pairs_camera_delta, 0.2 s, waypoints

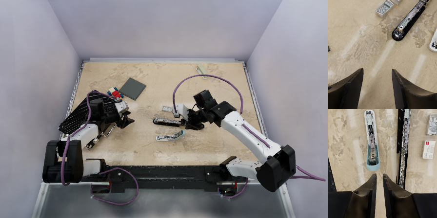R 108 81 863, -61 30 73, 11 -89 45, 10. L -179 40 961, 80 -20 56, 49 77 -42, 49. Camera 957, 0 -47 -88

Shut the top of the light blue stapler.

R: position x=+18 y=+10 z=-2 rotation rx=-1.4 ry=-11.9 rz=+0.5 grip=-1 | L: position x=+57 y=+66 z=-1 rotation rx=-0.4 ry=+9.5 rz=+16.3 grip=-1
